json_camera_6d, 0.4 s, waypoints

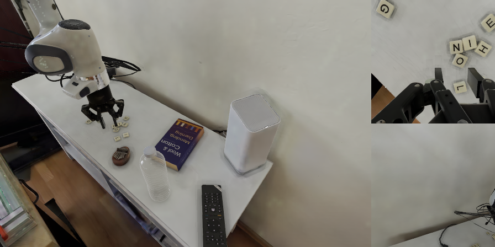R -276 0 751, 0 73 69, 97 -17 17, 35. Camera 563, -3 -72 -70
{"arm": {"position": [-0.276, 0.000, 0.751], "rotation": [-0.240, -0.667, 0.705, 0.971, -0.168, 0.172], "gripper": 0.035}}

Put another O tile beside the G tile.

{"arm": {"position": [-0.264, 0.021, 0.758], "rotation": [0.036, -0.694, 0.719, 0.999, 0.010, -0.041], "gripper": 0.034}}
